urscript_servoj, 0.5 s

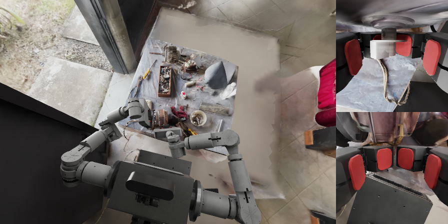R joints -6 108 152 87 63 -58 -80, 368 59 58, 27 21 -94, 33 -94 -11, 2. L joints -129 -94 141 -99 -34 118 6, 415 184 34, 2 -10 -99, -96 -27 1, 1. Camera 128 -36 1303, 30 7 -95, 23 -97 0
servoj([-0.1050, 1.8924, 2.6508, 1.5209, 1.0994, -1.0203, -1.4009]) # right
rq_move(251) # right
servoj([-2.2486, -1.6441, 2.4595, -1.7208, -0.5928, 2.0563, 0.0972]) # left
rq_move(252) # left

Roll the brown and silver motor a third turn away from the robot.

servoj([-0.0464, 1.8906, 2.6456, 1.5183, 1.1805, -0.9864, -1.4273]) # right
rq_move(255) # right
servoj([-2.2554, -1.6352, 2.4812, -1.7383, -0.6105, 2.0532, 0.0600]) # left
rq_move(255) # left
